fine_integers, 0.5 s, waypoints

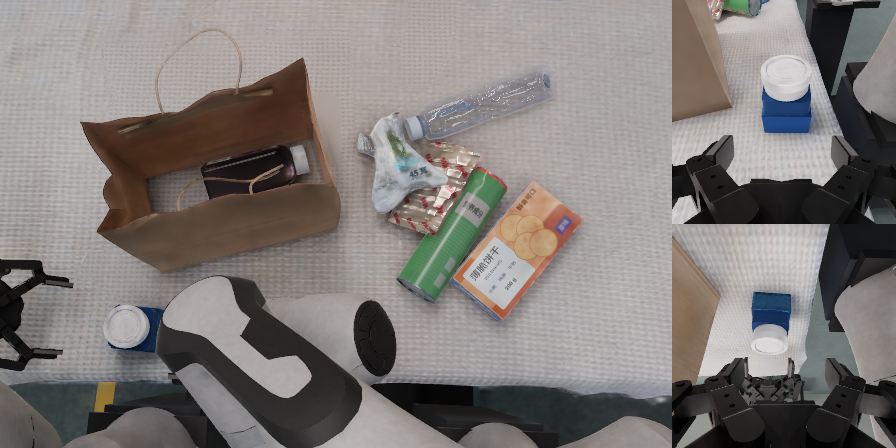R 161 181 161, -2 71 -71, -100 -3 0, 72. L 190 369 73, -2 -81 -58, -100 4 -2, 85. Camera 144 -15 1010, 21 1 -98, 4 -100 0
16137,18060,16071,-17940,17360,7416,7214,18963,36877,7262,16052,-16902,8460,8481

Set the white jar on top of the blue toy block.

15965,18345,15987,-17956,17349,7513,7230,18672,37076,7924,15859,-16844,8279,8491
